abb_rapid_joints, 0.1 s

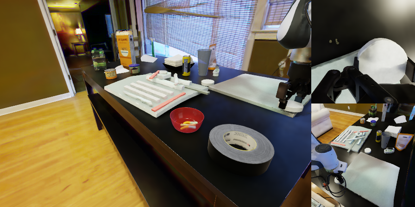R joints -30 19 -3 -160 23 176 -32, 270 -208 34, -3 3 -100, 40 92 2, 69. Camera 180 503 337, 71 -53 -46, -62 -78 -6
MoveAbsJ [-30.2,18.7,-2.6,-159.5,22.8,176.2,-31.5], vmax, fine, tool0;
g_MoveTo 69.2;

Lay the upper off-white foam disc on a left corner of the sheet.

MoveAbsJ [-32.0,20.1,-1.1,-158.1,23.4,178.9,-32.5], vmax, fine, tool0;
g_MoveTo 29.3;
